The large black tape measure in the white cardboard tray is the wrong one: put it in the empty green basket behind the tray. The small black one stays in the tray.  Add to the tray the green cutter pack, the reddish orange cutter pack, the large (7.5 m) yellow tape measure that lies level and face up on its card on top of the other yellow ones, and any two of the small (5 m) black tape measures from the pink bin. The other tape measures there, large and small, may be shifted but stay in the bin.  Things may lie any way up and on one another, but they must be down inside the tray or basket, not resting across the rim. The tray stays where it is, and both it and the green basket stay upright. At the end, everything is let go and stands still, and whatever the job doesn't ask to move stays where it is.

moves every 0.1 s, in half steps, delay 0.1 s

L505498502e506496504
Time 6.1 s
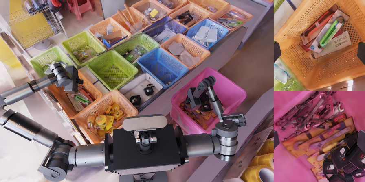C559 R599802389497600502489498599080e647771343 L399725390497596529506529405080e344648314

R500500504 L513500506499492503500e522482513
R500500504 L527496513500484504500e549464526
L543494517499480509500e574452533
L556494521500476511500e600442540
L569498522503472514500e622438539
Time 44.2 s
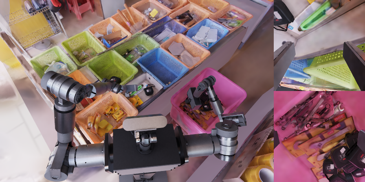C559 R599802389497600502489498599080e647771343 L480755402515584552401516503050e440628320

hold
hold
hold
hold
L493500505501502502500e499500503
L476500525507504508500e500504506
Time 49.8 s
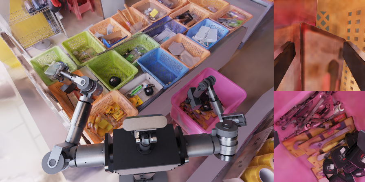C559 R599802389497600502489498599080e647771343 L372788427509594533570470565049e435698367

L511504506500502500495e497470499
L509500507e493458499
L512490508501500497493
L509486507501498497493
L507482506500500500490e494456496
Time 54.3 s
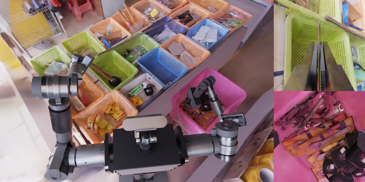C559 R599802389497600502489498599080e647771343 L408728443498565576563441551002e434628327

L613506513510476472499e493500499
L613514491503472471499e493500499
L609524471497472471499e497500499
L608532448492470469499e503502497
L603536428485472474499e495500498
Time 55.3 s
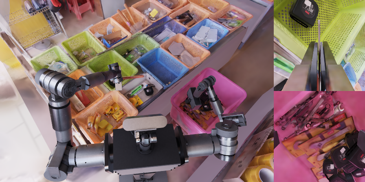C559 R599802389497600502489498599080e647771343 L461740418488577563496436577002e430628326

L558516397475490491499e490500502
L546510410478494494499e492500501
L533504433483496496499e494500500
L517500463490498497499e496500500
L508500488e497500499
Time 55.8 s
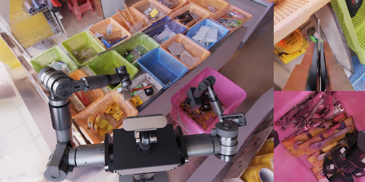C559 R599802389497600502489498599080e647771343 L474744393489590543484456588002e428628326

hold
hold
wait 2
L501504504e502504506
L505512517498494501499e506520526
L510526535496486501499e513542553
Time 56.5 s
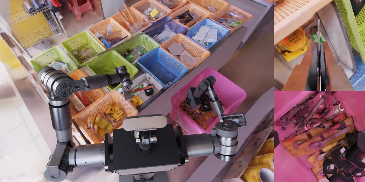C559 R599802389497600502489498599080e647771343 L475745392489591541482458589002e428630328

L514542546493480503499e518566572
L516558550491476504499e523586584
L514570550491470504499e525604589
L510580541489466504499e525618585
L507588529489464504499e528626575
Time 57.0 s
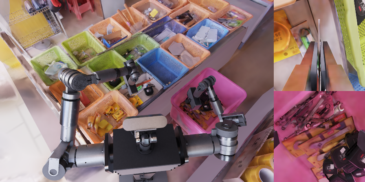C559 R599802389497600502489498599080e647771343 L477756405477592532463462585002e432649346

L504590516487464505499e528624560
L499584503487466505499e527616545
L496576495489470504499e522602532
L496558491491478504499e516578519
L498538490493488503499e511548511
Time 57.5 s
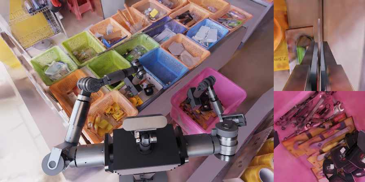C559 R599802389497600502489498599080e647771343 L476775408465593514440466573002e438676359

L502516495e506520504
L501504497
hold
hold
hold
L500500500500498500540
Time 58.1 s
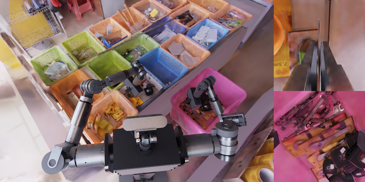C559 R599802389497600502489498599080e647771343 L476778407464593510438468572002e440682360

L500500500500500500540
L500500500502500499538
L500500500500500500516
hold
hold
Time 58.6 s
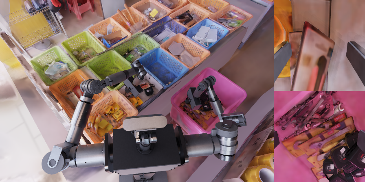C559 R599802389497600502489498599080e647771343 L476778407463592510438467571057e440682360

hold
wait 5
L500492500e499492498
L502466495503506501500e497468493
L502432488503512501500e490436485
L503402480503518501500e486410471
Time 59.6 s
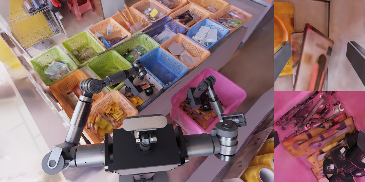C559 R599802389497600502489498599080e647771343 L476774406463592512440467573057e439677358

L499380470503522503500e483388457
L497366454503526503500e481374441
L490358437505528507500e479366422
L482360423506528510500e481368404
L476370415507526512500e482376391
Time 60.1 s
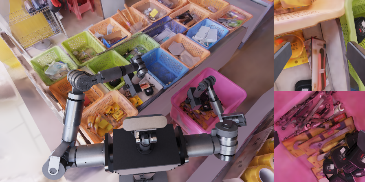C559 R599802389497600502489498599080e647771343 L475744392464591521460465585057e435649344

L472384408505524513500e483388382
L469404407505522513500e485406381
L465422413506520515500e486424385
L466440425505514513500e488444401
L472458442504510509500e490460422
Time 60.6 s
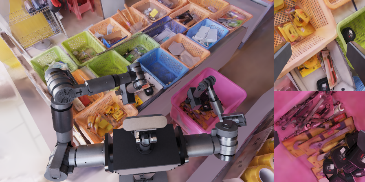C559 R599802389497600502489498599080e647771343 L469721370459586530482460590057e432625319

L485476467504506505500e495478450
L494490490e499492481
L497496499
hold
hold
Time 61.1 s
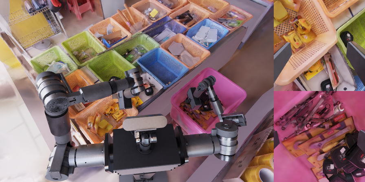C559 R599802389497600502489498599080e648771343 L465715362457583534488457590057e430620308

hold
R508508510500498500500e506496500
R535530538499492498500e527484498
R574554567497488497500e549470493
R615570583498490494500e562462488
R646574579501492491500e565458485
R648564561500496489500e555462482
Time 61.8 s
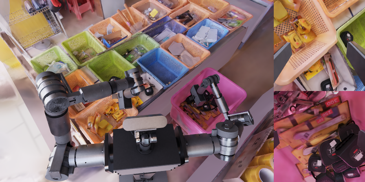C559 R616814404498600501479499598080e656766342 L465715362457583534488457590057e430620308

R606540533499500492500e536474488
R545512510e515490494
R511502500
hold
hold
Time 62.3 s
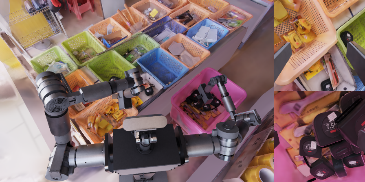C559 R633821410502600501478500598080e663761340 L465715362457583534488457590057e430620308

hold
R507506508502498499500e501498502
R525526531503492497500e499496507
R550550555503484490500e493492520
R580564569504480483500e492488527
R603568573504478479500e492486527
R620564568503476475500e490484530
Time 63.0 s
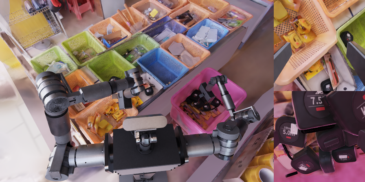C559 R647833423511599505465499594080e662760343 L465715362457583534488457590057e430620308

R622548557503478475500e492484527
R605530542502482478500e494486522
R567514523500490485500e495492515
R525504507500498494500e499496507
hold
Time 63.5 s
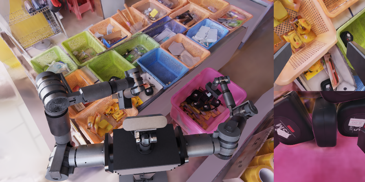C559 R671842434527596510450505587080e660757348 L465715362457583534488457590057e430620308

hold
hold
hold
R500504504504494505470
R501508508507490508470
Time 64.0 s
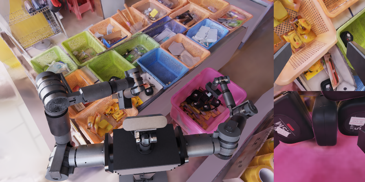C559 R671842435527596511449504586071e661756348 L465715362457583534488457590057e430620308

R506512504507492508488
R503512503510490509500
R505518502506494504500e500516483
R510524498e484518498
R499528503
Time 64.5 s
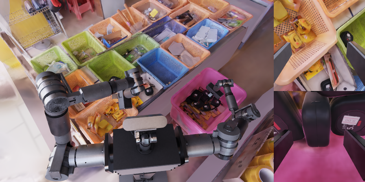C559 R672844437521596520443495582051e663758344 L465715362457583534488457590057e430620308

R501528504
R503526503
R504526505
R501516502
R497504499498500501460
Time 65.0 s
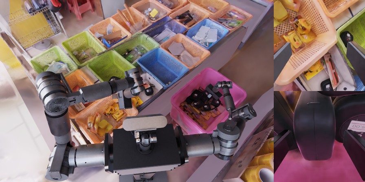C559 R674851438520596520443495582051e659761345 L465715362457583534488457590057e430620308

R500502500500500500460
R500500500500500500466
R499500498500500500466
R500500500500500500466
R503490501
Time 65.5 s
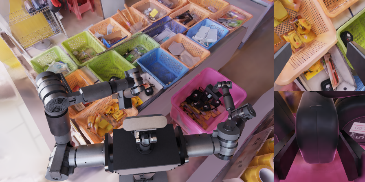C559 R674852438520596519443495582035e659761346 L465715362457583534488457590057e430620308

R504476505
R506472504
R507472506
R509470505
R507470506
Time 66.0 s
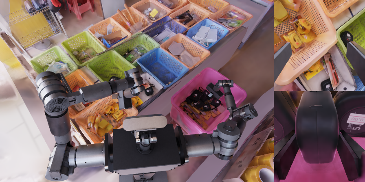C559 R674847439520596519443496582035e660759346 L465715362457583534488457590057e430620308

R507470506e498500501
R507470506e498502501
R502484506
R503494503
hold
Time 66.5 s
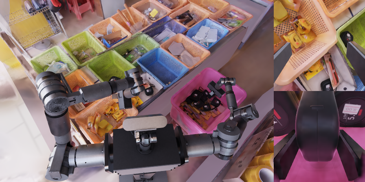C559 R675842439520596518443496582035e661758346 L465715362457583534488457590057e430620308

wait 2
R488478513503498503490e501496502
R456424541510494509490e500488511
R423350572517490517490e498476522
R407282580525484518490e498464533
R409232573533480519490e499456535
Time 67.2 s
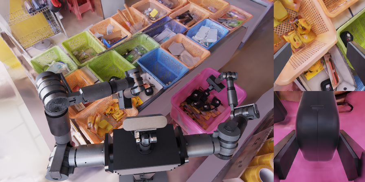C559 R664820449510596527439485578034e660755349 L465715362457583534488457590057e430620308

R424210548536480516490e499452535
R448216515537484511490e500450532
R468244491537486507490e502452527
R488304475529490503490e501462519
R496384480518496501490e501476513
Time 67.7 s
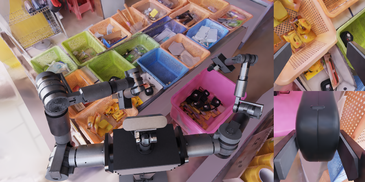C559 R648752454494584554431457559034e660744357 L465715362457583534488457590057e430620308

R499450492507498501490e500488506
R501490497
hold
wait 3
R467500503500494500490e489504509
R380500503501478502490e457512528
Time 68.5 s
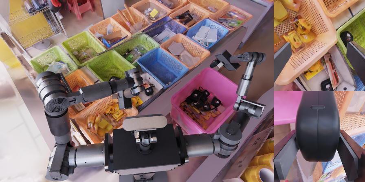C559 R648741452493581558430454555034e660741358 L465715362457583534488457590057e430620308

R273498492501458504490e415522551
R192496464502440506490e378528566
R152490422502428506490e347528566
R292494444501456504490e404516539
R297490418503454503490e395514529
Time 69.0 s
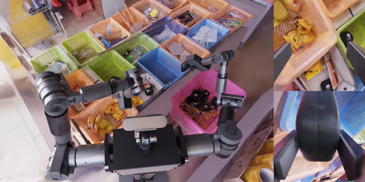C559 R589740444467580551416451522034e637746371 L465715362457583534488457590057e430620308

R245482359505438502490e359516531
R248480334505434502490e346514523
R312480354505448502490e373508510
R390486404505468502490e421504502
R456494461503486501490e468502500
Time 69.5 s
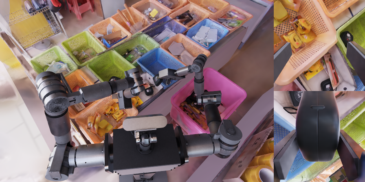C559 R532736410445577531417450477034e605750377 L465715362457583534488457590057e430620308

R491500493
hold
hold
hold
R483520500496502495490e487502499
R442574502484508481490e448508495
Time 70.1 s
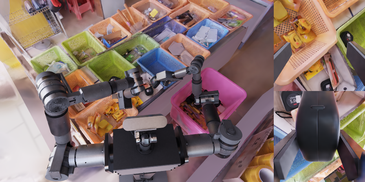C559 R529737408444578530417450475034e600750376 L465715362457583534488457590057e430620308

R401636495474514463490e406514486
R385674477475516450490e381514477
R396674462486516443490e377512468
R429640462497512449490e396508466
R458586471501506465490e430504476
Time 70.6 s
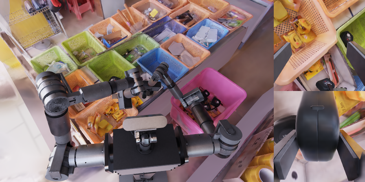C559 R508773405483596522401484495034e579753372 L465715362457583534488457590057e430620308

R481532486501502487490e470500490
R493504494
hold
hold
hold
R500500500500500500540
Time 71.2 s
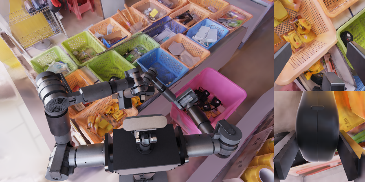C559 R504781403494597523400494497034e571753370 L465715362457583534488457590057e430620308

R500500500500500500540
R500500500500500500535
R500500500500500500511
hold
hold
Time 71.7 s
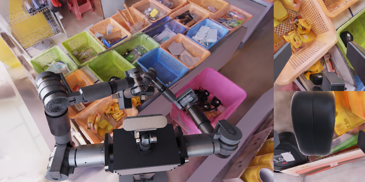C559 R504781403494597523400494497079e571753370 L465715362457583534488457590057e430620308

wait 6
R512486508500502506500e516500507
R545444531499508524500e563498522
R594392557501516545500e617496535
R642352570510520556500e661492535
R668342558520520550500e671488522
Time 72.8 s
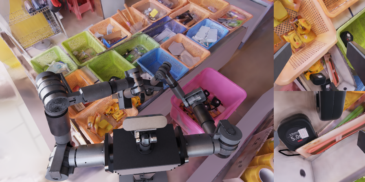C559 R516765409472593524404471503079e586752374 L465715362457583534488457590057e430620308

R664360538524518538500e655484509
R613410517518512523500e603488499
R553466509508508510500e544496497
R514494503
hold
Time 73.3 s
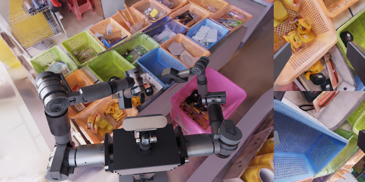C559 R543740415454579540415448507080e613750376 L465715362457583534488457590057e430620308

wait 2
R516508509497504499500e514500498
R559526528491516499500e553506487
R614550549484532502500e600512470
R667570560480546504500e637516449
R701580555477554503500e653510430
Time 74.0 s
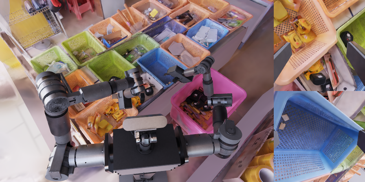C559 R558747422459582541419447524080e627751371 L465715362457583534488457590057e430620308

R719578541477556501500e653500419
R711566525481554501500e635492413
R676548509487544501500e607488423
R614530499491528499500e565490448
R547512498496510500500e525494481
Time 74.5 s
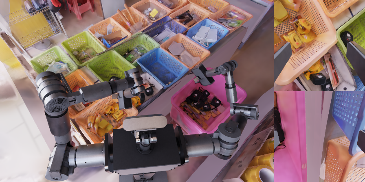C559 R605763430475587542440452564080e659751354 L465715362457583534488457590057e430620308

R511502500
hold
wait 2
R515536505496508500500e504508490
R556630510481526497500e518526458
R613744491466546490500e534540424
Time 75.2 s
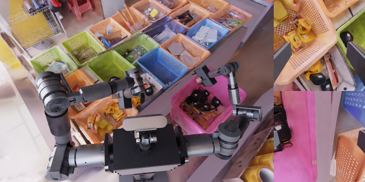C559 R611770431478589540445454570080e663752349 L465715362457583534488457590057e430620308

R670818447458558480500e544544396
R617700447472534485500e527524433
R630686415477528481500e527516433
R671716388476536473500e532516418
R641668385478526477500e526508436
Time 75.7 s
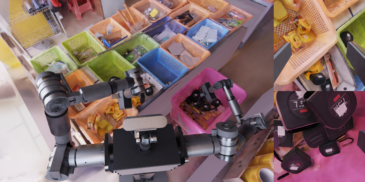C559 R641823424500597524471477593080e670759331 L465715362457583534488457590057e430620308

R561568443489508489500e510502472
R514514486
hold
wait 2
R495508504501504504500
R491518510502508506500
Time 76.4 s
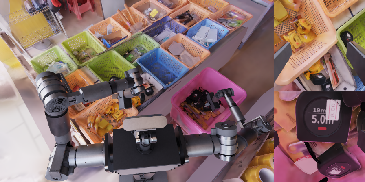C559 R660846408513598512480491598080e673760323 L465715362457583534488457590057e430620308

R493514505
R496518501
R501524504
R501516502
R500516500
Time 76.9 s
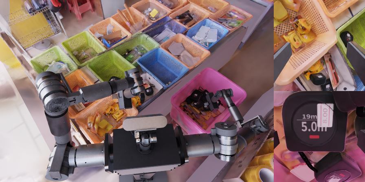C559 R659850410511599513484489598080e671762324 L465715362457583534488457590057e430620308

R501520502
R500518500
R500516500
R500516500
R500516500
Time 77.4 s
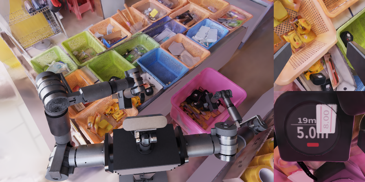C559 R660854411511599513484489598080e670763325 L465715362457583534488457590057e430620308

R500514500
R500508500500500500460
R499502498500500500460
R499500498500500500460
R500502500500500500460
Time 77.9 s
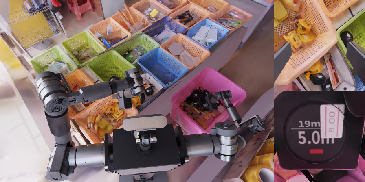C559 R660856411511599513484489598070e669764325 L465715362457583534488457590057e430620308

R500502500500500500460
R509492494
R516484491
R522482491
R520482492
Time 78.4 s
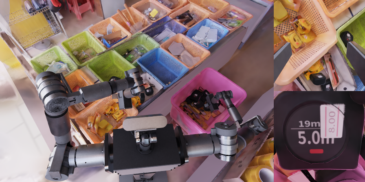C559 R662855410511598513484488598070e670763324 L465715362457583534488457590057e430620308

R511490496
R506496498
R500500500
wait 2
R498494501498504501490e499500503
R496482500496512501490e497500510
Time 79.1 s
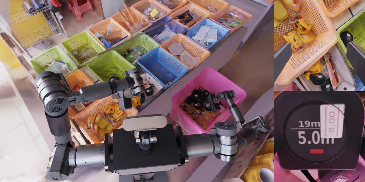C559 R664853409511599513484489598070e672762323 L465715362457583534488457590057e430620308

R492466501496524501490e496498512
R486448503497534503490e493496520
R483434505497540503490e492496523
R486428502496544500490e490494528
R485422500496546500490e490494530
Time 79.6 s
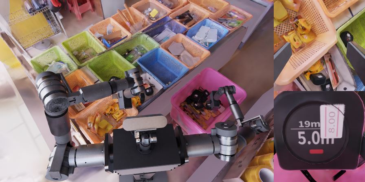C559 R662841407513599504514494599070e671761327 L465715362457583534488457590057e430620308

R486420497497546499490e490492528
R490426496497544499490e491492525
R490434496497536499490e492494523
R492448497499528498490e494494517
R495470498501516497490e497496510
